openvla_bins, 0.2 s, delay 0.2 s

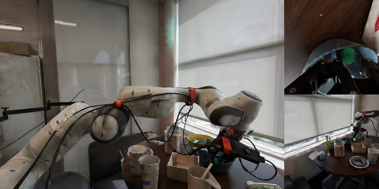R 341 300 651, -9 87 49, -91 -27 32, 29. Camera 423, -1 -100 -7

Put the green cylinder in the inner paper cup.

131 107 124 130 128 121 0
